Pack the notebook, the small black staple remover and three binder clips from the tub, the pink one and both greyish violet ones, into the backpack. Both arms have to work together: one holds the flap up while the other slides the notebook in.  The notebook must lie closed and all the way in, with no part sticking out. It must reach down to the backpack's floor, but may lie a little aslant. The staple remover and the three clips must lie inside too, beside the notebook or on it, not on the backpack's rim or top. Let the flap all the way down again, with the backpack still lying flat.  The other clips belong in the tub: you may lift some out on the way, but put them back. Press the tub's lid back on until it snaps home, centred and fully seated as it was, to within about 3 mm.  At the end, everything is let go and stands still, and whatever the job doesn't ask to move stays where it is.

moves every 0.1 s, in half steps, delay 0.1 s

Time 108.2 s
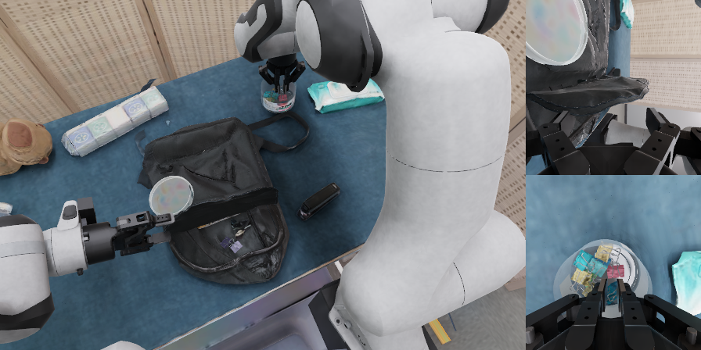C562 R514686421502600497600499508010e538557330 L453669311589532532530405512079e426538252

R492476490505504502500
R495482491
R499492497
hold
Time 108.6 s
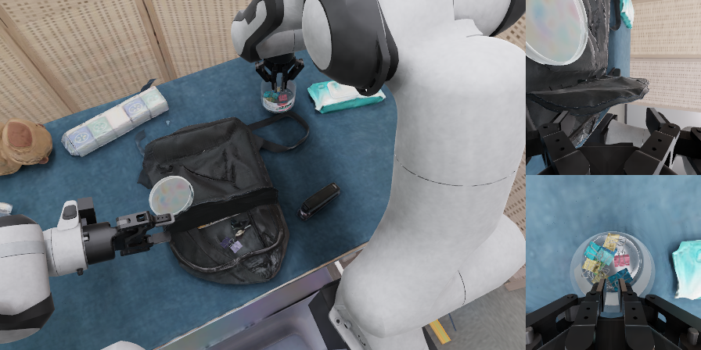C562 R512683419501600499600499507015e538554326 L453669311589532532530405512079e426538252

hold
hold
hold
hold
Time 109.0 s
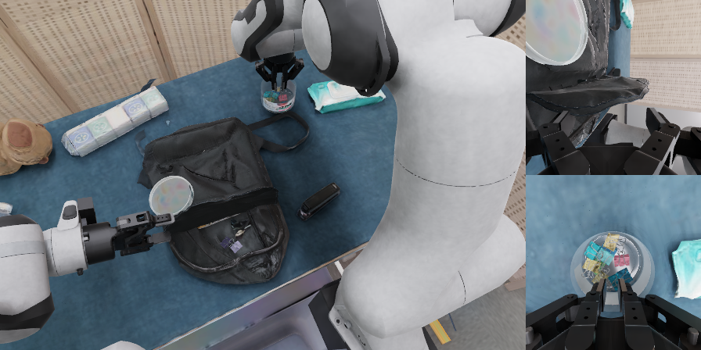C562 R513683419501600499600499507015e538554326 L453669311589532532530405512079e426538252

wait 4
R502500505502518501500
R506500511502536501500
R507502514500542500494
R505502513500542500494
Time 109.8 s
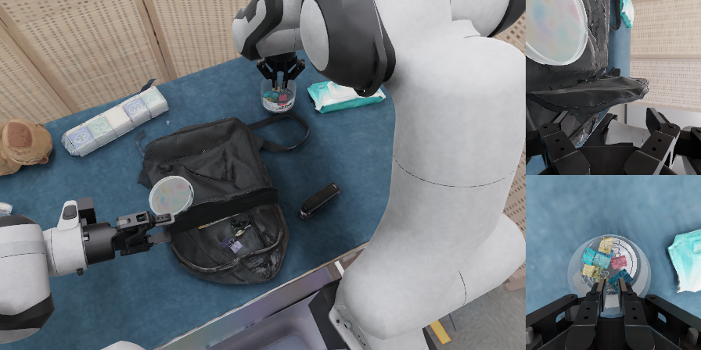C562 R514683421500600500599500485013e538554326 L453669311589532532530405512079e426538252

R505502513500542500493
R506504511500542500500
R506512511500538500500
R506518511498532499500
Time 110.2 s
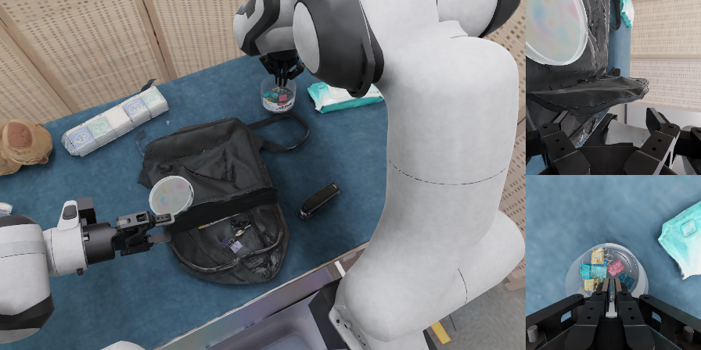C562 R515684424499600500590500456006e536556328 L453669311589532532530405512079e426538252

R505536509501516498500
R504552506
R501550503500500500490
R499536502
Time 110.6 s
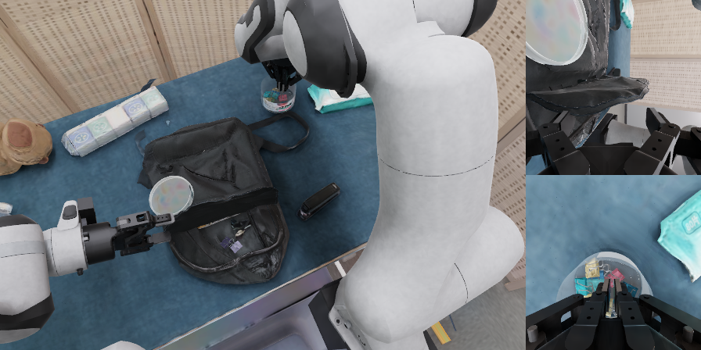C562 R516693425501600500587499450004e534560331 L453669311589532532530405512079e426538252

R498514504
R500512500
R499514497
R498514499
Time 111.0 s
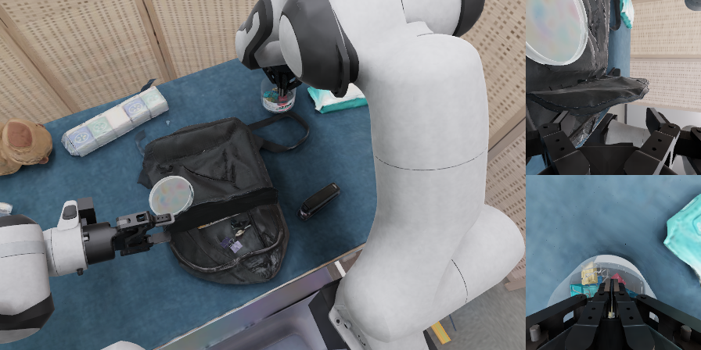C562 R516696425500600500587499450001e533562333 L453669311589532532530405512079e426538252

R498508499500500500514
R498506499
R499506497500484500500
R499506493500468500491
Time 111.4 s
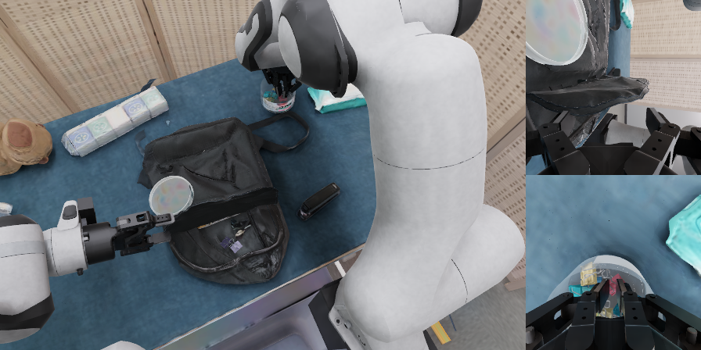C562 R515696425500600500589499454015e533562333 L453669311589532532530405512079e426538252

R500506491500462500488
R500506491499462502492
R496508489499464502500
R495506487499464502500
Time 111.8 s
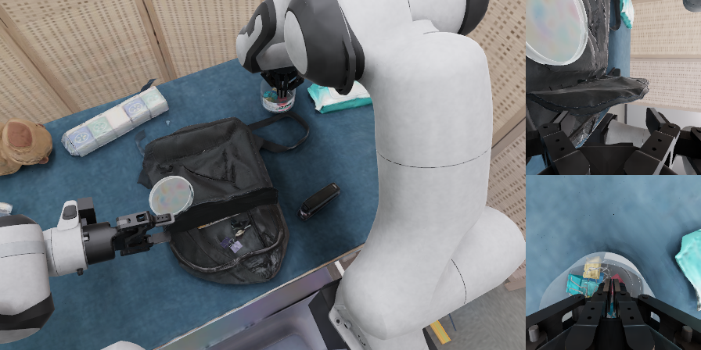C562 R515696425500600500598500481004e535562333 L453669311589532532530405512079e426538252

R492506483500462500500
R490506482498462499496
R494506489498480499514
R497508492
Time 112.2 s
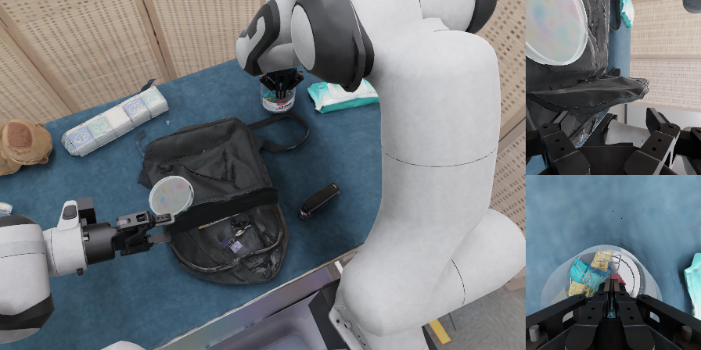C562 R514696423500600500600500504003e537561333 L453669311589532532530405512079e426538252

R499492493500496500500
R497478497500490500492
R500464496500470500490
R506466492498454499494
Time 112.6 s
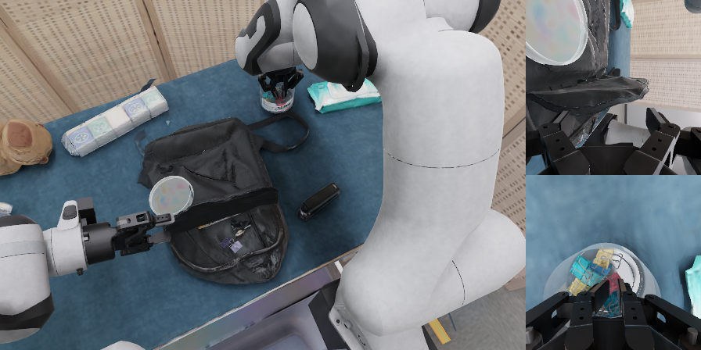C562 R514693423500600500599500515006e538559332 L453669311589532532530405512079e426538252

R508474488500450500506
R505474489500450500500
R502474490500456500506
R502476490500462500500
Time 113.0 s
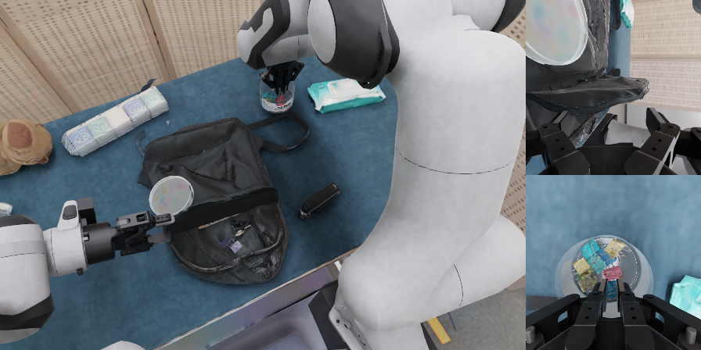C562 R514687421500600500587500549013e541556330 L453669311589532532530405512079e426538252

R503486493500474500500
R503490493500482500500
R502494496500492500500
R502496496
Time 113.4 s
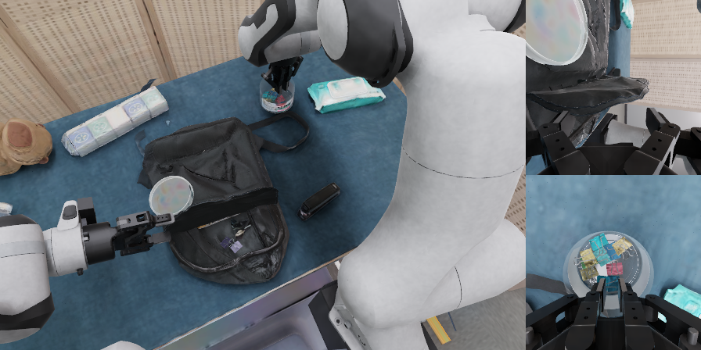C562 R515685420500600500579500561015e543555328 L453669311589532532530405512079e426538252

hold
hold
hold
hold
hold
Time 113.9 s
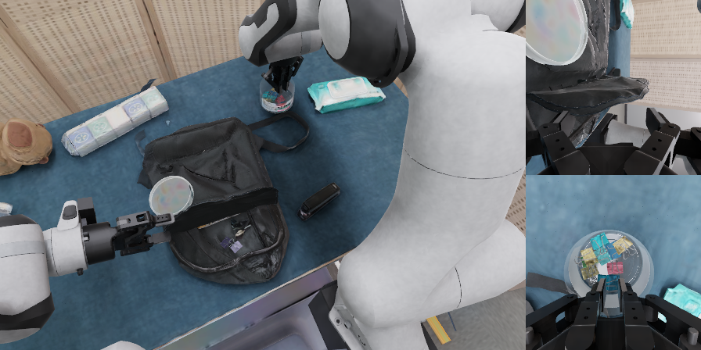C562 R515685420500600500579500561015e543554328 L453669311589532532530405512079e426538252

hold
hold
R498514504493496490512
R497528507488492479512
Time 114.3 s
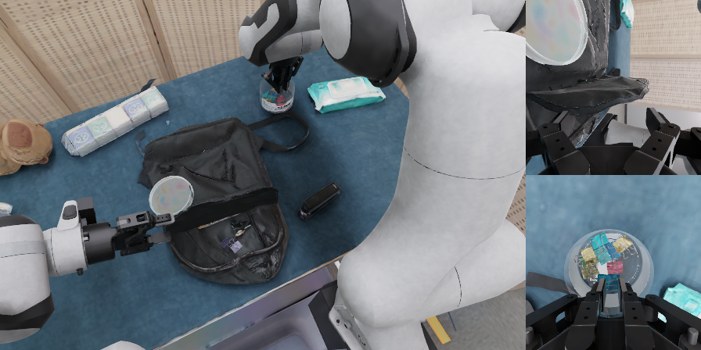C562 R515685419502600499578499562019e542556329 L453669311589532532530405512079e426538252

R493538515486490474509
R492536518487490474500
R502530510491496485500
R506526507
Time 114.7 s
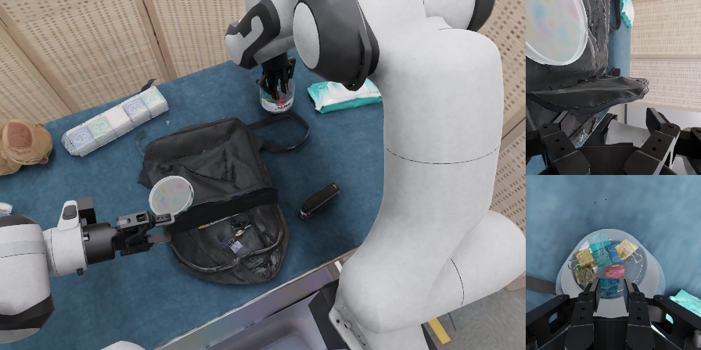C562 R514692421517598491574493567027e537562334 L453669311589532532530405512079e426538252

R506522501
R503518499
R497514501
R498514504
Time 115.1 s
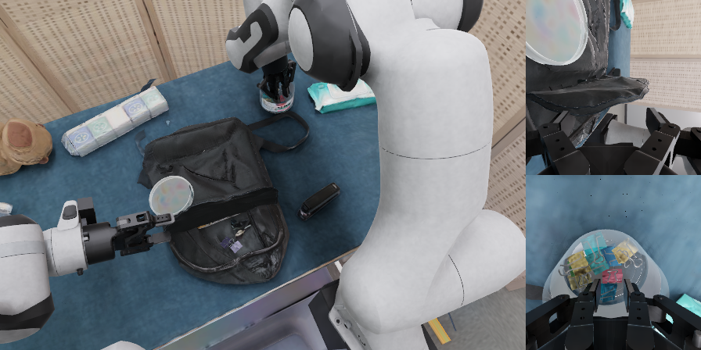C562 R515696421518598490574493567027e536565336 L453669311589532532530405512079e426538252

R500510504
R500508504
R499508502500500500473
R499508502500500500473
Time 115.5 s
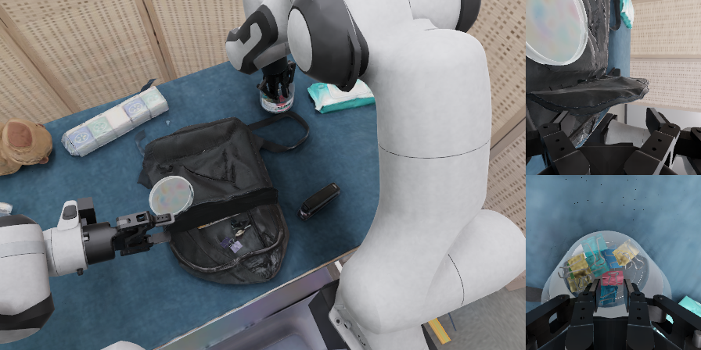C562 R515697421518598490574493567024e536565337 L453669311589532532530405512079e426538252

R499508502500500500476
R499508502500500500478
R499508502500500500478
R499508502500500500478
R499508502
R499508502
R499508502
R499508502
R499496502
R497486503
R498478505506508507490
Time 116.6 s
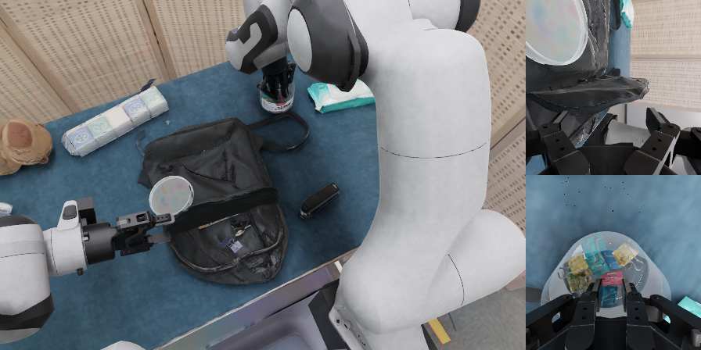C562 R515696422518598490574493567022e536564336 L453669311589532532530405512079e426538252

R498474504508516512490
R502478501510520516490
R502484501510522516490
R497482503512522517490
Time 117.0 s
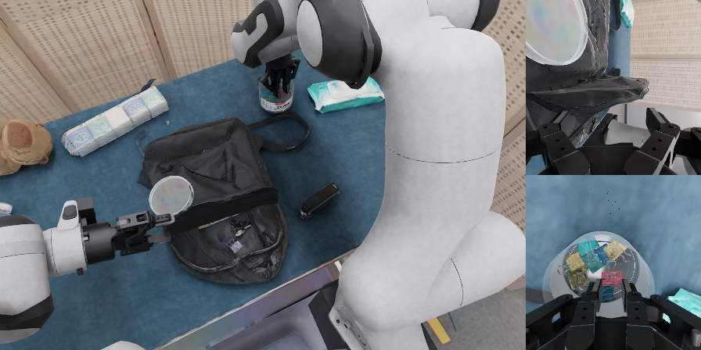C562 R515692423510599494582495557022e539561334 L453669311589532532530405512079e426538252

R499480502511522518490
R500488500506512511490
R499496497
R493502497
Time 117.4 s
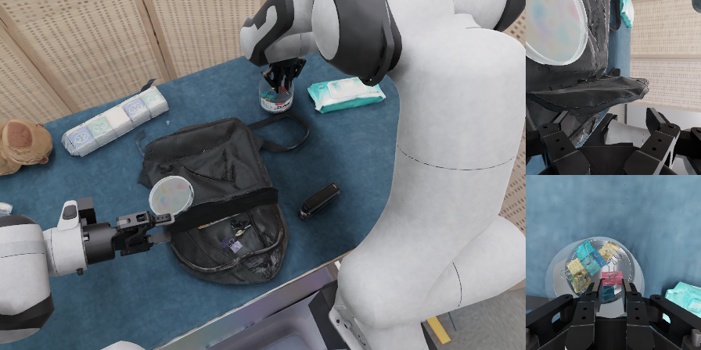C562 R516689423500600500588500547022e542558331 L453669311589532532530405512079e426538252

R496500500
hold
hold
hold
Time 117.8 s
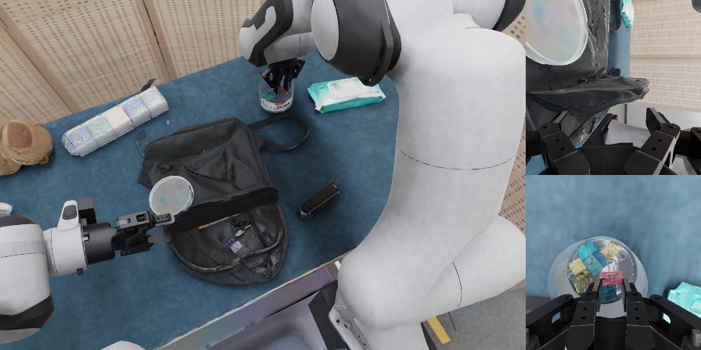C562 R515689423500600500588500547022e542558332 L453669311589532532530405512079e426538252

hold
R502498505500516500490
R505498509500532500490
R509498509500522500490
R511500505
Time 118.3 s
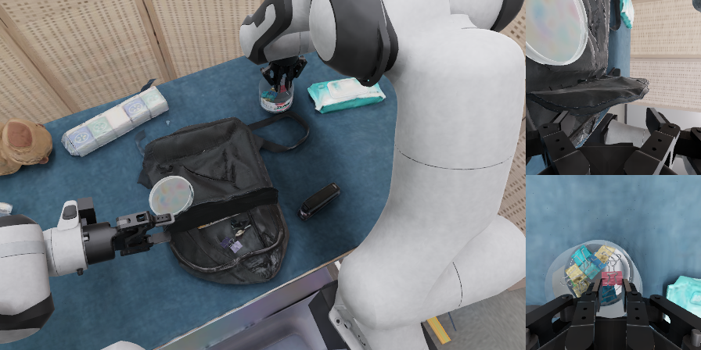C562 R516689425500600500594500534022e541558332 L453669311589532532530405512079e426538252

R514500504
R514500504
R512500503
R511500505
